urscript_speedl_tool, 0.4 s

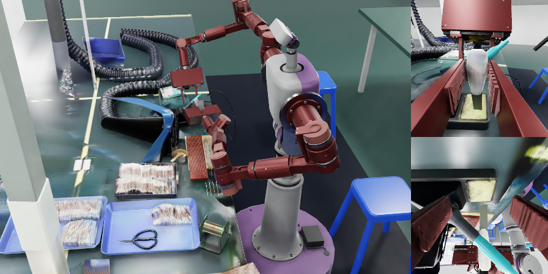R -77 1185 2070, 15 83 -53, 96 0 28, 62. L -43 1150 1973, -27 4 96, 96 -1 27, 21. Camera 1284, 0 56 83, 100 0 0

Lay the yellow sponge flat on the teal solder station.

speedl(in_tool([-0.005, 0.003, 0.012, 0.00, 0.00, 0.00]), a=5) # right
rq_move(88) # right
speedl(in_tool([-0.033, 0.003, -0.003, 0.00, 0.00, 0.00]), a=5) # left
rq_move(214) # left
